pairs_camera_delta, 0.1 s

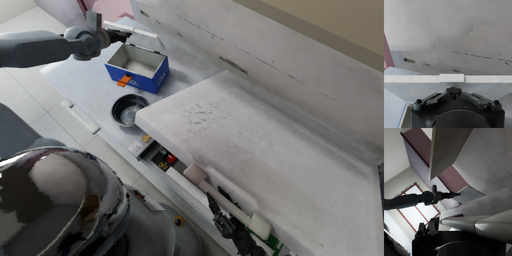R 65 186 591, -50 -80 34, 64 -8 77, 55. L -281 -430 936, 33 -46 82, 92 34 -18, 0. Camera 883, 0 -48 -88

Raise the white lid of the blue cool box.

R: position x=+13 y=-31 z=-26 rotation rx=+1.7 ry=+1.9 rz=-1.6 grip=-1 | L: position x=+9 y=-32 z=+3 rotation rx=+0.5 ry=+0.1 rz=-0.3
